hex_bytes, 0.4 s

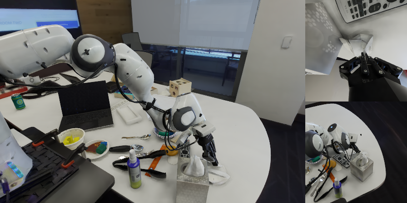R 269 593 527, 41 86 -30, 48 8 87, 8. Camera 646, -1 46 89, 100 2 0

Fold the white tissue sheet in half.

7589C66B57797C97F3FF3
